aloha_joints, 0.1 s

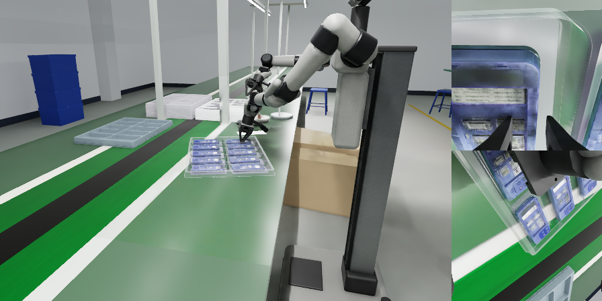R joints -16 70 -2 -93 -70 -76 0, 440 -325 212, 27 59 -76, 7 78 63, 89. L joints -30 -18 -62 -56 -81 -10 -76, 446 -188 23, 25 7 -96, -28 96 -1, 20. Camera 130 1278 477, 25 -91 -32, -96 -26 0
[-0.521, -0.319, -1.088, -0.973, -1.420, -0.177, -1.319, 0.23, -0.283, 1.220, -0.038, -1.625, -1.226, -1.333, 0.004, 0.99]

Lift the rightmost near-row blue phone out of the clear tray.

[-0.522, -0.317, -1.088, -0.974, -1.420, -0.185, -1.317, 0.00, -0.283, 1.220, -0.038, -1.625, -1.226, -1.333, 0.004, 0.99]
